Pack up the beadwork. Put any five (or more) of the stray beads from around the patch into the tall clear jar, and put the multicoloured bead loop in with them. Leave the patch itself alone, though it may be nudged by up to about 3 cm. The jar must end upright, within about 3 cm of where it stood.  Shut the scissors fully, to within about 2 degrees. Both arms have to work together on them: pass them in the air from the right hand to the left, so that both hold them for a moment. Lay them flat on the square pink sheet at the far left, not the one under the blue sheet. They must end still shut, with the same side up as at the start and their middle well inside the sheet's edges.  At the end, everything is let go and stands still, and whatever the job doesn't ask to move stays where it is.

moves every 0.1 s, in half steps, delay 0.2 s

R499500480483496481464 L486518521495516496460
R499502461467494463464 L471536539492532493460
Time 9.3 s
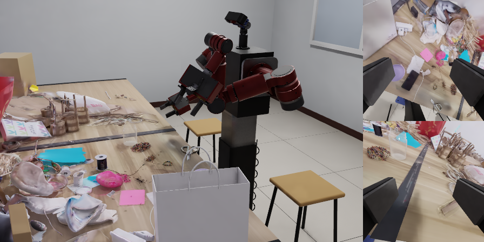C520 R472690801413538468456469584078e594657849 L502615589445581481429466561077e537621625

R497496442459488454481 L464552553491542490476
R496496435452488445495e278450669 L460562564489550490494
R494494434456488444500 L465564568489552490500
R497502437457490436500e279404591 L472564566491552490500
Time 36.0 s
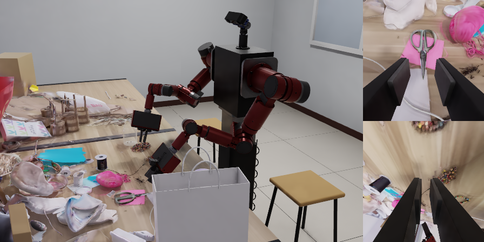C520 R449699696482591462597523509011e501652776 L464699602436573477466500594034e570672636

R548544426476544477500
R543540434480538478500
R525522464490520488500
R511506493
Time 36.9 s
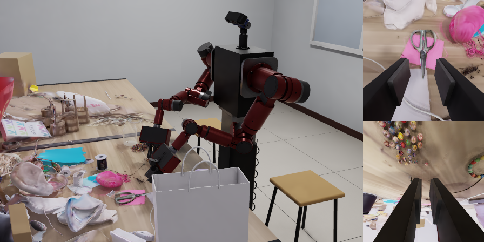C520 R460711677481584450594500465011e512653768 L464699602436573477466500594034e570672636

R502522501
R502512505
R505504510
R503502510
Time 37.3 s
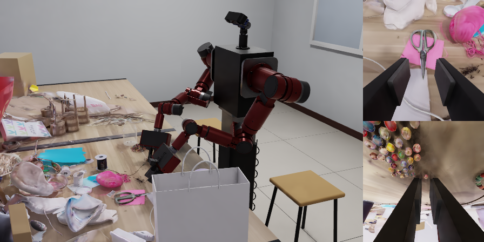C520 R461716677482585450594500465011e513653768 L464699602436573477466500594034e570672636

R501502504e489504513
R499502502502500501489e486500510
R496502505503498503489
hold
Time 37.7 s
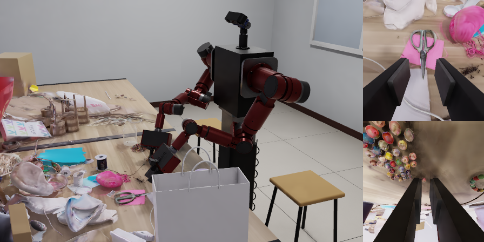C520 R462716678482585450594499465007e513655770 L464699602436573477466500594034e570672636

R499500502
R500484500492500504500
R498468499485500505498
R501468503483500505498e496532541
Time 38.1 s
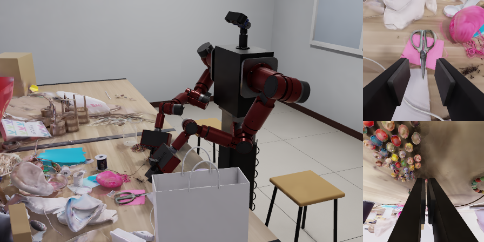C520 R461715678481584449594501466003e512656771 L464699602436573477466500594034e570672636

R502466501483500507498e496530541
R501486504492500504498
hold
hold
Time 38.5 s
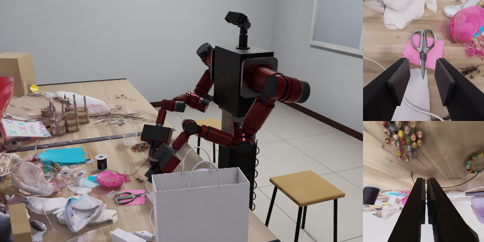C520 R461708678477577440594500465003e512662778 L464699602436573477466500594034e570672636

hold
R497494509505480517498
R489486519507460534498
R480480531510444550498
R478476539514430562498
